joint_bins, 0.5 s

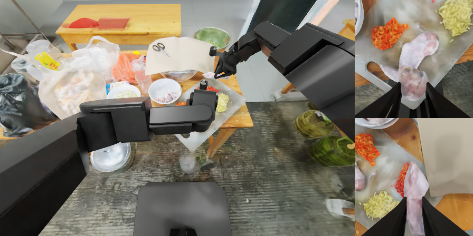R joints -67 14 56 -20 -16 72 22, 715 -158 105, 9 43 -90, 98 -18 1, 23. L joints 48 -4 -87 94 42 77 -80, 495 -56 93, 27 -6 -96, -18 -98 1, 36. Torso joints 55. Base. Camera 219 26 557, 50 0 -87, 0 -100 0

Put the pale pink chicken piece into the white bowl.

128 128 128 128 128 128 128 35 134 101 146 132 152 72 154 78 128 128 128 128
